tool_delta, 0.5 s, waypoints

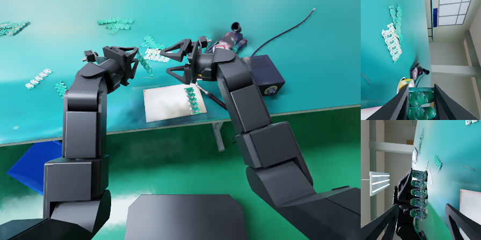R -40 329 388, -95 14 26, 16 99 5, 67. L -143 336 428, 45 19 87, 15 -98 14, 36. Base. Camera 460, 0 87 50, 100 0 0

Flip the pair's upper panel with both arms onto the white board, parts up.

R496499507513500508501 L478511507482497496494 B500500500
